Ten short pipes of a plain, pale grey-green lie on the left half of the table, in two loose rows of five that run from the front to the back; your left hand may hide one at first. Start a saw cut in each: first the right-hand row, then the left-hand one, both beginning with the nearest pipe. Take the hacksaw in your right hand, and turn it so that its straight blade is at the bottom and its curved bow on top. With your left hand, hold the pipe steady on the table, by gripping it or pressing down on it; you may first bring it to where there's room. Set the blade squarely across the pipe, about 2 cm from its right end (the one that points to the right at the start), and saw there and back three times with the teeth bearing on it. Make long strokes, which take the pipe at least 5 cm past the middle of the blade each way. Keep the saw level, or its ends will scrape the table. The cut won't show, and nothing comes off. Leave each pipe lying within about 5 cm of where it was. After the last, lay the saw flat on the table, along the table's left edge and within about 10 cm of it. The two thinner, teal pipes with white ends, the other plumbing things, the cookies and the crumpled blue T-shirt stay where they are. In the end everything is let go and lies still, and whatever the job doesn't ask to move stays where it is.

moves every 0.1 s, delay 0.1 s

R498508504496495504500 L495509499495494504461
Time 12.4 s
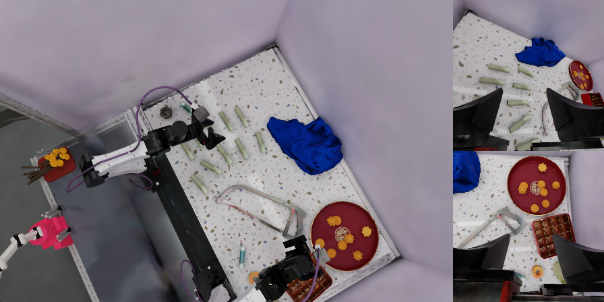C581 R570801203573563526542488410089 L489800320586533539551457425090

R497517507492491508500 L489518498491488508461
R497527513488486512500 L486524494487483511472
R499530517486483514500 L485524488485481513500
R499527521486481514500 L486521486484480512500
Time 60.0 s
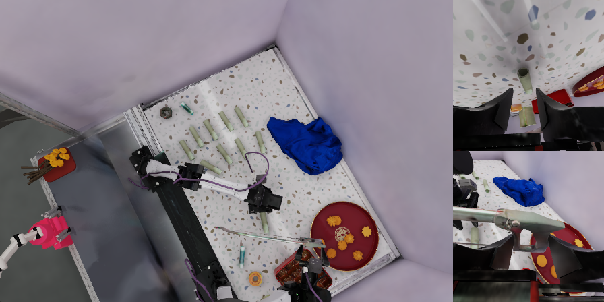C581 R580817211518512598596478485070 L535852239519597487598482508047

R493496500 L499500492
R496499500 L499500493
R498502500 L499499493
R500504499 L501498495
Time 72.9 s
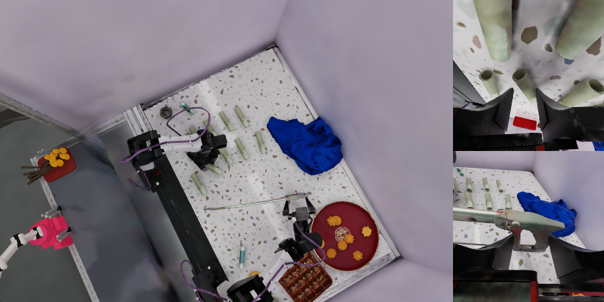C581 R566822256490513599597479513070 L473860289491597478571522567046

L494505506503500502500
L495504506503500501500
L495503506503500501500
L496502506503500501500
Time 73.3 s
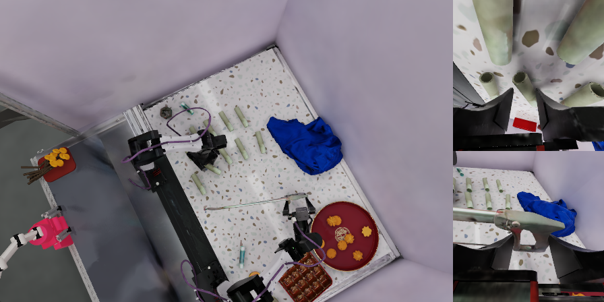C581 R566822256490513599597479513070 L473861289490597478571522567046

L496502506503500501500
L497501505
L497501503
L499500503
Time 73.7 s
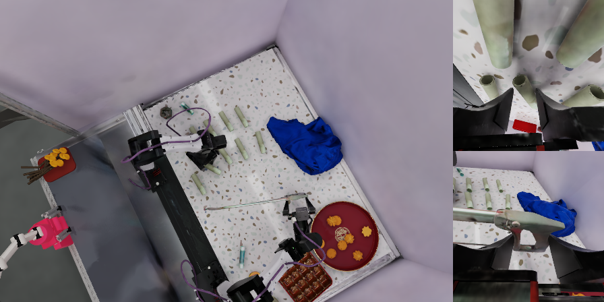C581 R566822256490513599597479513070 L472861289489597480571522567046

hold
hold
hold
hold
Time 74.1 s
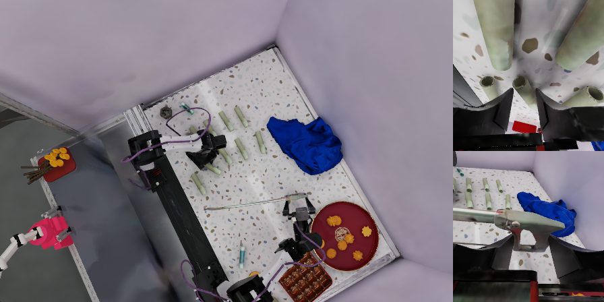C581 R566821256490513599597479513070 L472862290488597481571522567046

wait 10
L500499500500500500460
L500499500501501500460
L500500500501501500466
L500501500501501501476
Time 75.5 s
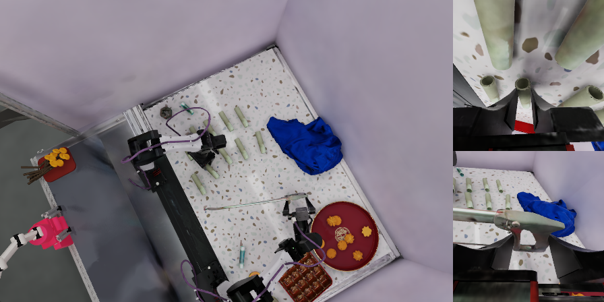C581 R566821256490513599597479513070 L472861290489597481571522567025

L500501500501501501476
L500501500501500501476
L496493501500500503490
L492485501499501505490
L495473503499501505490
L500463504499501503490
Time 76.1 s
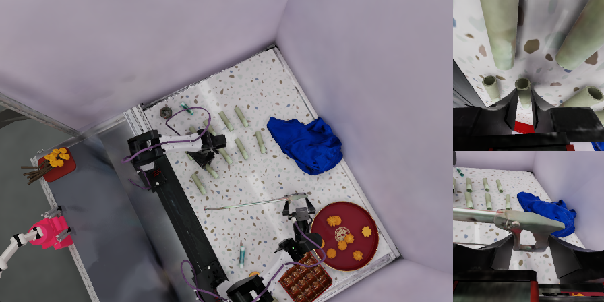C581 R566821256490513599597479513070 L471860290486597481570523567025

L514461503501504498490
L522463501502506495490
L530474495503510493490
L535483490504513493490
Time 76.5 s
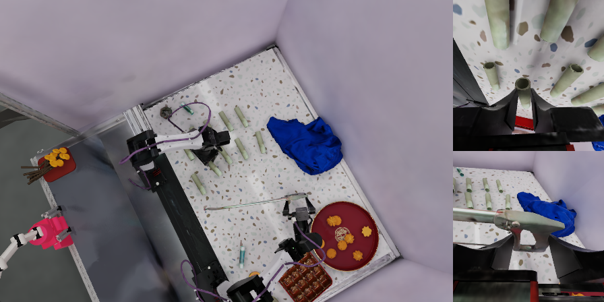C581 R566821256490513599597479513070 L477850293490598484573518566025

L536492484504516494490
L537498484504516495490
L537500485504516495490
L540498486505515494490
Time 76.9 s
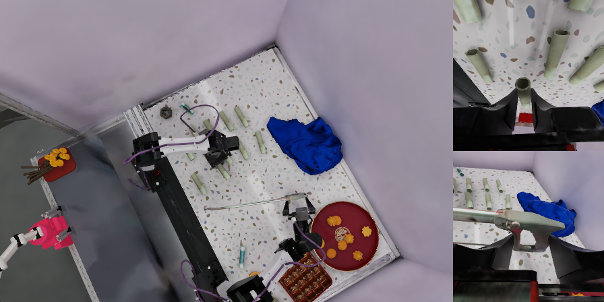C581 R566821256490513599597479513070 L487846289495599489582510556025

L542497486505515493490
L543497486505516492490
L542498486505516493490
L543498486505516492490
